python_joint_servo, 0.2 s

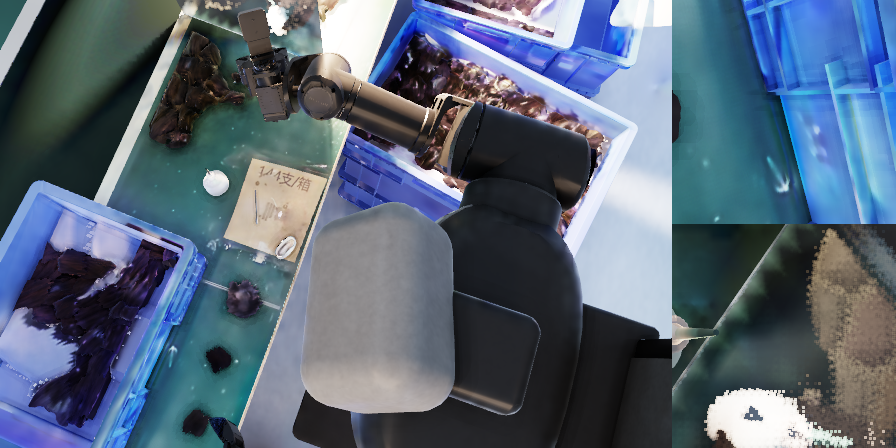R joints -3 -20 -6 -102 -63 33 -70, 471 -477 40, 40 -58 -70, -82 -57 0, 46. L joints 57 61 19 -144 59 31 20, 307 253 75, 64 -26 -72, -38 -93 0, 69. Camera 129 35 1084, 7 -21 -98, -94 -33 0
right.servo_j([-0.060, -0.354, -0.098, -1.776, -1.107, 0.574, -1.216])
right.gripper.move(0.046)
left.servo_j([1.003, 1.057, 0.332, -2.505, 1.029, 0.533, 0.351])
left.gripper.move(0.069)

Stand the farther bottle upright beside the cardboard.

right.servo_j([-0.031, -0.355, -0.108, -1.869, -1.145, 0.613, -1.272])
right.gripper.move(0.031)
